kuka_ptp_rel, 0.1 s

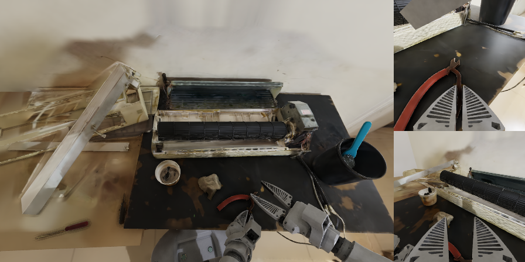R joints -112 -56 20 -120 48 -15 16, 366 -272 155, 78 46 -43, 51 -86 0, 58. L joints 57 5 52 -105 -15 63 1, 292 -240 21, 40 -58 -71, -82 -57 1, 11. Base. Camera 325 8 798, 47 -14 -87, -23 -97 4

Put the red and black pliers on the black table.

R: GRIP(60.2)
L: PTP_REL {A1 0.00, A2 0.05, A3 0.11, A4 -0.01, A5 0.18, A6 -0.21, A7 0.00}
L: GRIP(49.5)
